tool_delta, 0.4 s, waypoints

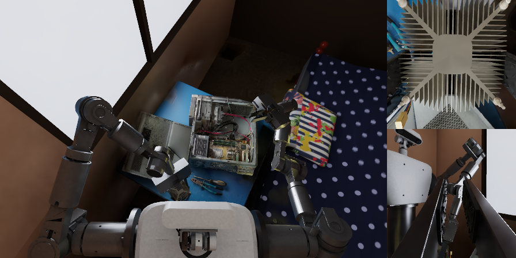R 262 848 451, -79 -42 -45, -50 0 87, 14. L -50 1129 210, 18 95 -26, -83 0 -56, 80. Camera 1339, 2 91 42, 100 -2 0

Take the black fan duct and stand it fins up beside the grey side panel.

R500500500500500500499 L495498521500500501459
